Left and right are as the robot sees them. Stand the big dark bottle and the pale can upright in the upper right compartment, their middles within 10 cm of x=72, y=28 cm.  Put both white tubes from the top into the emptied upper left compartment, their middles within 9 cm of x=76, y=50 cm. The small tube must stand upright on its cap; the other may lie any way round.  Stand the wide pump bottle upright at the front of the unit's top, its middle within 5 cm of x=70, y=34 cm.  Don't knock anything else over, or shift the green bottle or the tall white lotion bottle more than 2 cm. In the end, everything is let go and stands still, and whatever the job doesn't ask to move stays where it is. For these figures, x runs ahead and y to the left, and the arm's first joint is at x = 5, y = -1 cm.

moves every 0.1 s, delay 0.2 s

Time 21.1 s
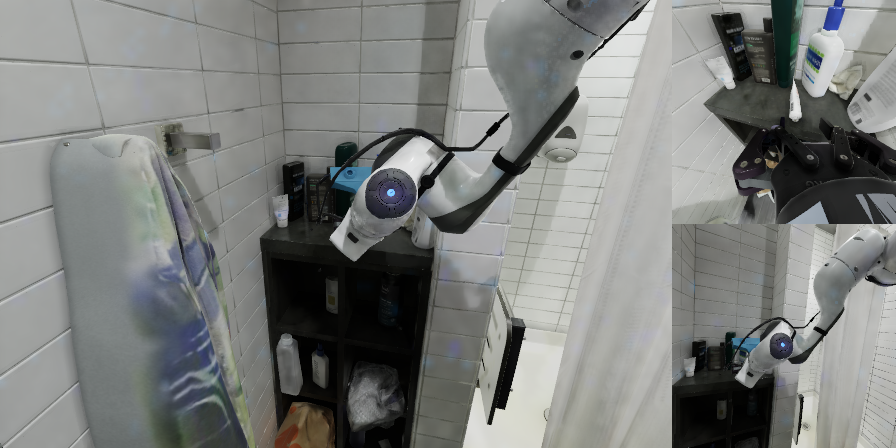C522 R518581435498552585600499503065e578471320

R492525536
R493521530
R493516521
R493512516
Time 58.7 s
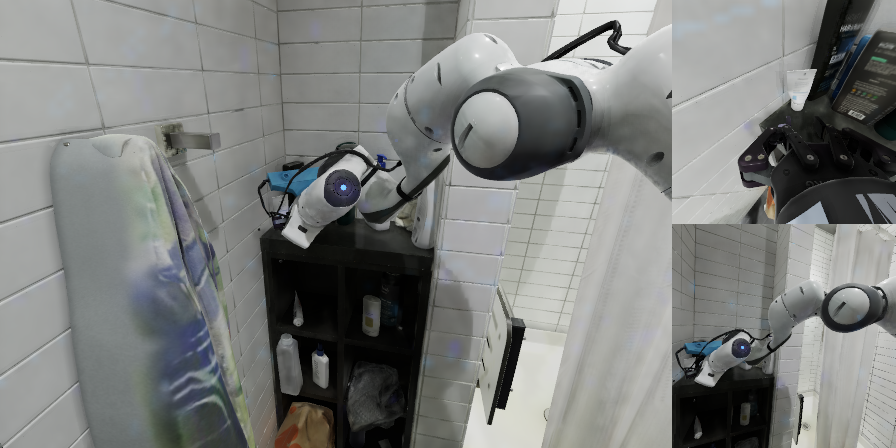C522 R471588463461552576589499545046e557508343

R500501504
R499501502
hold
hold
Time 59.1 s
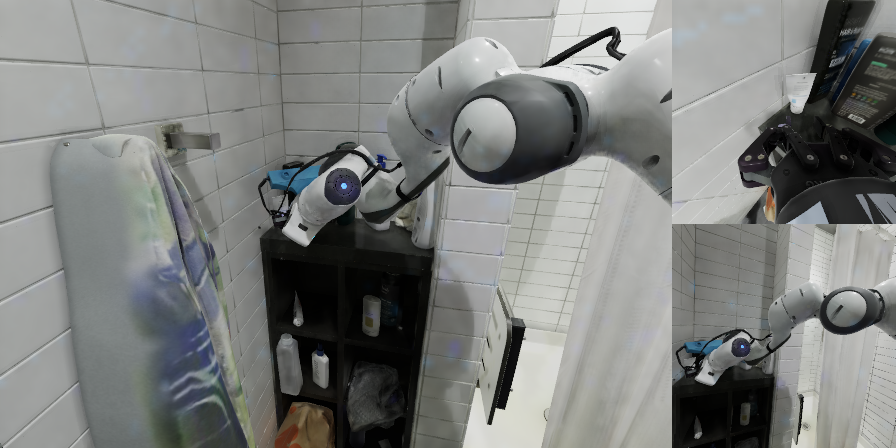C522 R470587464461551576589500546046e557509344

hold
hold
hold
hold
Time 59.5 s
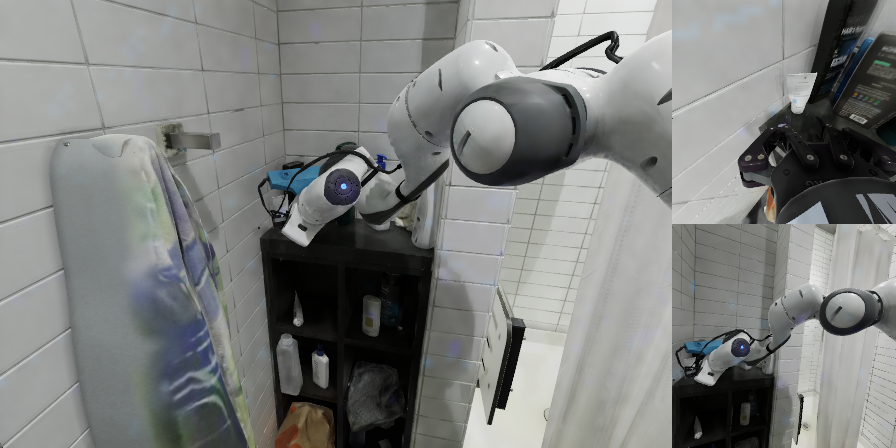C522 R470588465460551576589500546046e557510345

R499500503501499500500
R497501507502498501500
R494503514503496501500
R491506520503495502500
R489507523503495503500
R487507524504494503500
R486506521504495502500
